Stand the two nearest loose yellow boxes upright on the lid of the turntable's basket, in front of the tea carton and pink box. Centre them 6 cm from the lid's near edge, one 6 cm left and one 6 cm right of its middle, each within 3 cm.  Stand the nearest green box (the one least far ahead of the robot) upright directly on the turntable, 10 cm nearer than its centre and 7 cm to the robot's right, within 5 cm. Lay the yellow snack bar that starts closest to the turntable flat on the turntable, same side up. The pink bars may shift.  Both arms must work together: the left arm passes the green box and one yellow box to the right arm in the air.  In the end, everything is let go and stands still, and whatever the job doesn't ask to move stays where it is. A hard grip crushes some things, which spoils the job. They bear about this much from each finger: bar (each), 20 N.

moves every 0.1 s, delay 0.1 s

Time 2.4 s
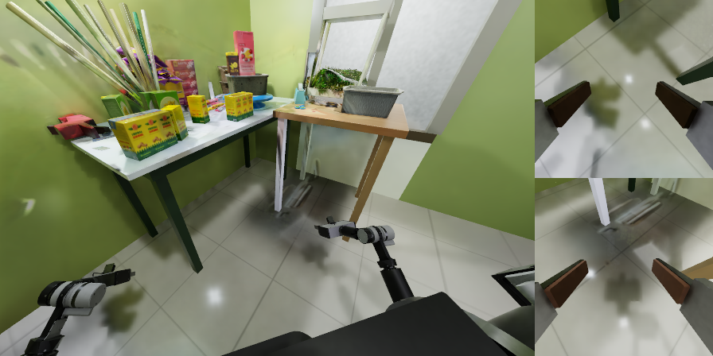C535 R574684403481567572597501525074e615668276 L347691342484583553596502526074e368666227 E486534

R501491491 L498487498496500498500
R502491491 L498486500497500499500e501497517
R502491491 L498486500497500499500e503497516
R502491490 L499487499497499499500
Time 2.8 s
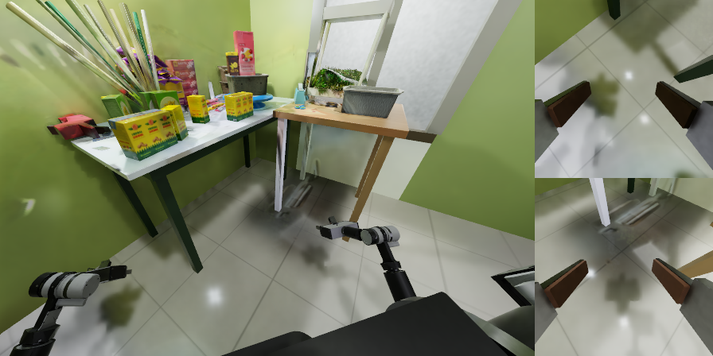C535 R575680398481567572597501525074e615669274 L346686341486586549596501526074e367664233 E486534

R502492491 L498487499498499499500
R501492492 L498487499497500499500
R501490492 L498487499497500499500
R502489492 L498486499498500499500
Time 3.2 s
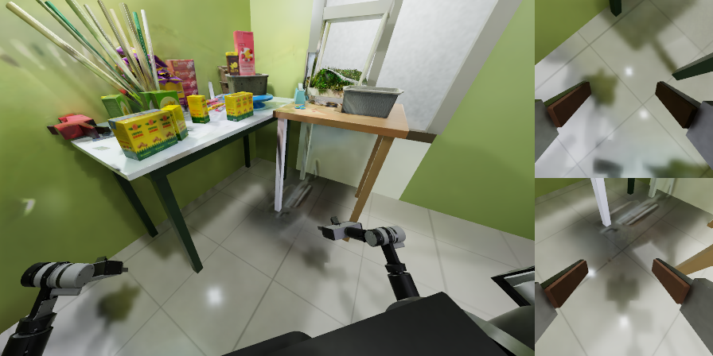C535 R575676394481567572597501525074e616669272 L346680340487589544596501527074e366662239 E486534

R502490492 L498487498498499499500
R501490492 L498487499497499499500e504496516
R501491492 L499487499e505496516
R501490493 L499487500498500499500
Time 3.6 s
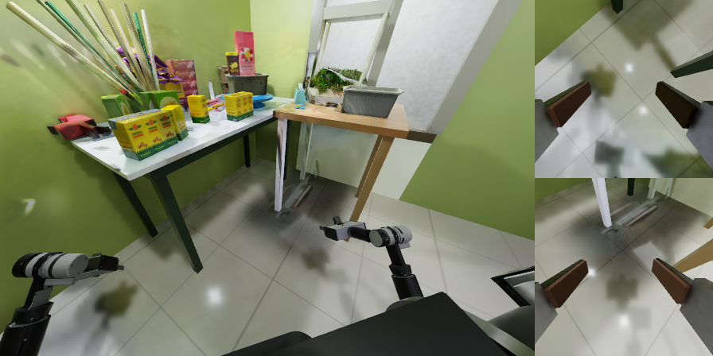C535 R576672391481567572597501525074e616669272 L345675339488591540596501528074e365660245 E486534

R501489493 L498487498
R501489494 L498486499498500499500
R501489494500501500500 L498487499497499499500
R501488493 L498486499e504494515
